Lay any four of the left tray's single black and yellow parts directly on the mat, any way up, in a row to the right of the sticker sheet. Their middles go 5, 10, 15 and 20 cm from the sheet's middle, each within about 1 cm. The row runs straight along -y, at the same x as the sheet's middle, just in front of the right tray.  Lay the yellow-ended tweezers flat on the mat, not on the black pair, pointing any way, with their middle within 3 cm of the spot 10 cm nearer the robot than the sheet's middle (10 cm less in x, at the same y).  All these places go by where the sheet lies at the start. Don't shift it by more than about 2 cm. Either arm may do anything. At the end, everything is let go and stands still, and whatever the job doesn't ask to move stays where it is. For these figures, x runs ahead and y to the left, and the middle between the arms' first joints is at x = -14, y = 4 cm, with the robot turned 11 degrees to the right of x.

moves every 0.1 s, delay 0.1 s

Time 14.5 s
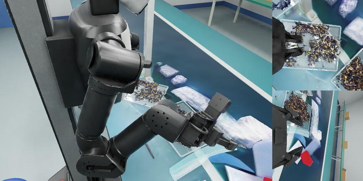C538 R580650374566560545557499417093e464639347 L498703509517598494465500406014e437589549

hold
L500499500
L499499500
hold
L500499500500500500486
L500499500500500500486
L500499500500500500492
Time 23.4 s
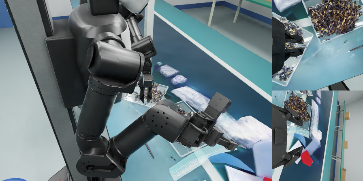C538 R580650374566560545557499417093e464639347 L511701475500598482400500497014e478589542

L500504500
L501503500
L501503500
L500503500
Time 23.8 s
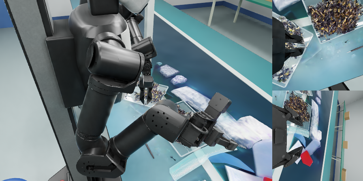C538 R580650374566560545557499417093e464639347 L512703475500598482400500497014e478589542

L500503500
L500500500
L500500500
hold
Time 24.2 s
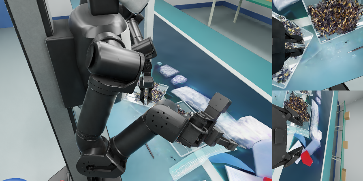C538 R580650374566560545557499417093e464639347 L512703475500598482400500497014e478590541

hold
L500500500500500500486
L500500500500500500486
L500500500500500500492
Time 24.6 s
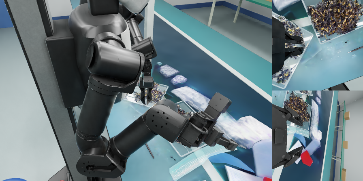C538 R580650374566560545557499417093e464639347 L512703475501598482400500497007e478590541

L500500500500500500494
L499500500500500500494
L499500500500500500494
L500492500
L500484500
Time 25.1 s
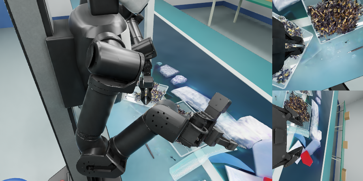C538 R580650374566560545557499417093e464639347 L512703475500598482400500497006e478589542

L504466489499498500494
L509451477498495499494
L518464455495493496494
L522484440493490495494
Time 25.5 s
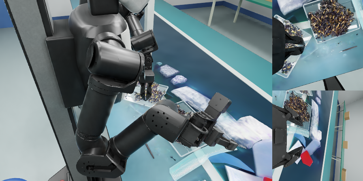C538 R580650374566560545557499417093e464639347 L513690469501598481400499491003e480589540

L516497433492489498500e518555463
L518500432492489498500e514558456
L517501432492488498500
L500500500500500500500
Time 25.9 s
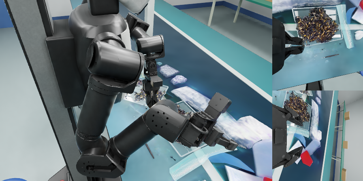C538 R580650374566560545557499417093e464639347 L520689444509596473403502476000e487606528

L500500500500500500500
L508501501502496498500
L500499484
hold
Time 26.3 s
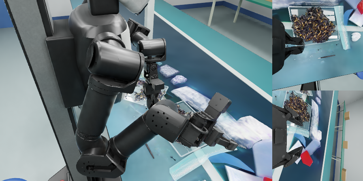C538 R580650374566560545557499417093e464639347 L520689441510596472403502474000e487611523

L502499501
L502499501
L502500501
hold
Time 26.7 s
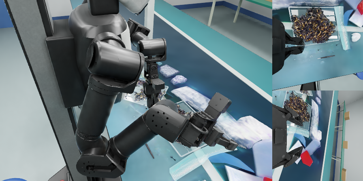C538 R580650374566560545557499417093e464639347 L520689441510596472404502474000e487611524

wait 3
L495499504501505500514
L489498508502510500507
L483496517505517499507
L478495523506522500500
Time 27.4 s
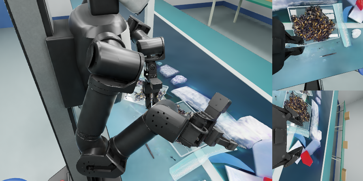C538 R580650374566560545557499417093e464639347 L518689443507596473401503483006e489605526

L481496529507523500506e514444517
L485498534507523500506e510445514
L494500540508523500505
L500501544508523500500
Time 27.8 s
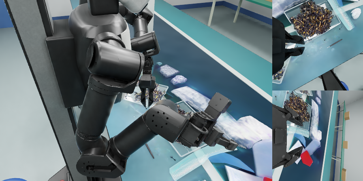C538 R580650374566560545557499417093e464639347 L512687453500598479401503517011e493586532

L506515544507520500500
L508529543506518501500
L503530528505509501500
L500524513503502501500
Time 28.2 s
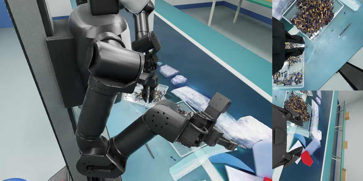C538 R580650374566560545557499417093e464639347 L514694468495599487410501543013e494573534

L498513501
L498505500e498506501
Le497504502
hold
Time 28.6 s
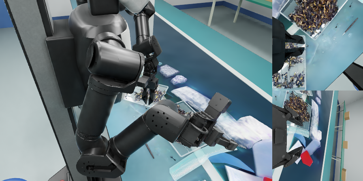C538 R580650374566560545557499417093e464639347 L514698470495599489411500545013e495576533

hold
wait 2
L499500498501500499506
L498500496503501498506
L498500494503502498500
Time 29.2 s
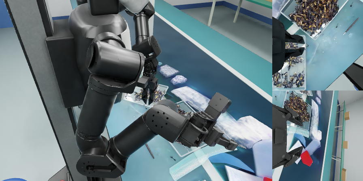C538 R580650374566560545557499417093e464639347 L514698470496599491410500544015e495576533

L498502494
L498504496502501499500
L498504497503501499500
L497503495
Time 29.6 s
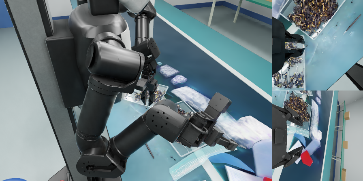C538 R580650374566560545557499417093e464639347 L513699468498600495411500546018e498578530

L498504496501501499500
L499505498
L499505498
L500504499
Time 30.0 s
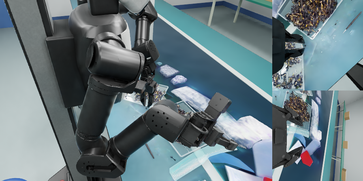C538 R580650374566560545557499417093e464639347 L513701467498600496412500547018e500580528

L500504500
L500505500
L500506500
L500504500
